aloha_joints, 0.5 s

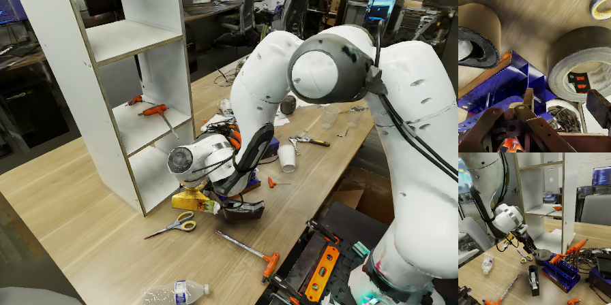R joints -2 37 11 -117 -71 144 126, 601 26 119, 24 -43 -87, 85 52 -2, 56. Camera 99 461 855, 50 -58 -65, -75 -66 0
[-0.041, 0.638, 0.186, -2.036, -1.239, 2.521, 2.206, 0.69]

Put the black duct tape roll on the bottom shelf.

[-0.029, 0.659, 0.172, -2.009, -1.269, 2.528, 2.237, 0.68]
